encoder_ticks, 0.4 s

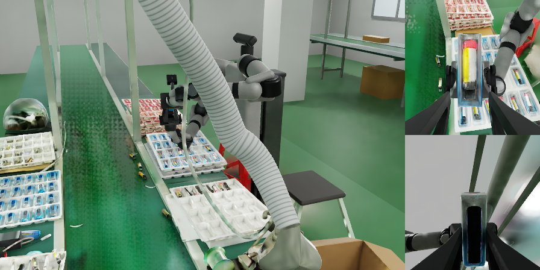R joints -8 22 -56 -98 78 -64 -70, 370 29 375, 7 35 93, 98 -17 -1, 24. L joints -47 77 -40 -123 54 5 -68, 379 76 390, -15 -88 -45, -98 18 -1, 39. Camera 819 1706 864, -32 -88 -34, -94 34 0
1952,2303,1415,931,2940,1322,1250,24,1511,2919,1597,651,2663,2107,1273,39

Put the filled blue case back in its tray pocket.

1952,2303,1415,931,2940,1322,1250,0,1519,2900,1594,635,2656,2126,1297,41
